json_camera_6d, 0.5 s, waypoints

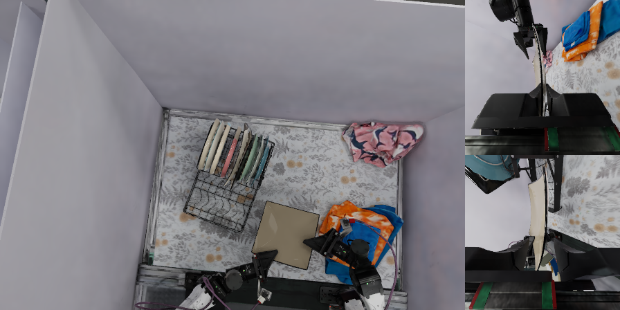R 287 325 1211, -72 -39 57, 43 39 81, 55. L 161 375 1220, 97 -24 7, 8 57 82, 9. Camera 1533, 0 -15 -99
{"right": {"position": [0.287, 0.325, 1.211], "rotation": [0.539, -0.834, 0.115, 0.434, 0.392, 0.812], "gripper": 0.055}, "left": {"position": [0.161, 0.375, 1.220], "rotation": [0.231, 0.787, -0.573, 0.082, 0.571, 0.817], "gripper": 0.009}}

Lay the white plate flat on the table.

{"right": {"position": [0.284, 0.318, 1.224], "rotation": [0.576, -0.810, 0.113, 0.428, 0.416, 0.802], "gripper": 0.000}, "left": {"position": [0.161, 0.374, 1.219], "rotation": [0.228, 0.788, -0.572, 0.085, 0.569, 0.818], "gripper": 0.000}}
